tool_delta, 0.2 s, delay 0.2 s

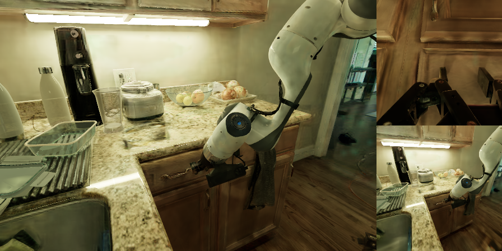R 39 445 640, -25 79 56, -91 0 -41, 44. Camera 314, -1 36 93, 100 3 0

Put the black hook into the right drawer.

R520452436500500501506
